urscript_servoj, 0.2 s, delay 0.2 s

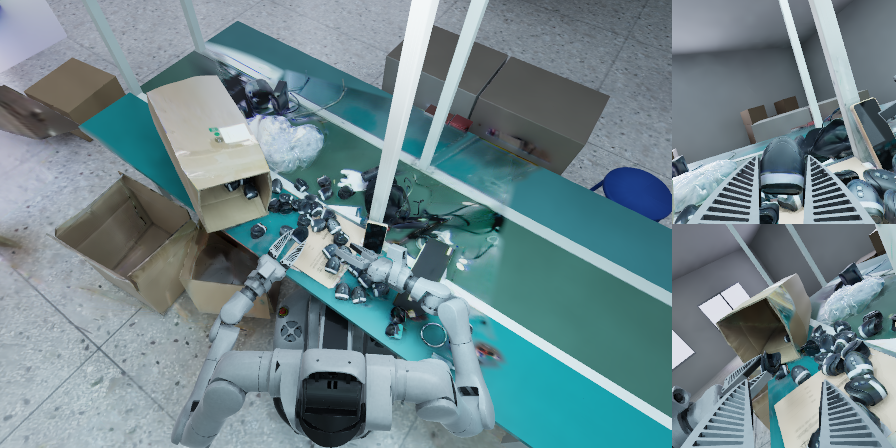R joints -101 -33 11 -134 74 -52 13, 458 -21 172, 54 82 -20, 61 -54 -58, 76. L joints 118 26 -8 -120 -11 -14 -24, 504 155 146, 84 -54 5, -50 -81 -30, 49. Camera -160 -4 1347, 52 2 -85, 6 -100 2
servoj([-1.7643, -0.5751, 0.1955, -2.3389, 1.2874, -0.9156, 0.2328]) # right
rq_move(93) # right
servoj([2.0598, 0.4552, -0.1371, -2.0877, -0.1952, -0.2371, -0.4160]) # left
rq_move(152) # left

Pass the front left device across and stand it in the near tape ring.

servoj([-1.6010, -0.5560, 0.0711, -2.1580, 1.3129, -0.9280, 0.3349]) # right
rq_move(115) # right
servoj([1.8986, 0.5129, -0.0372, -1.8921, -0.2294, -0.4877, -0.6022]) # left
rq_move(158) # left
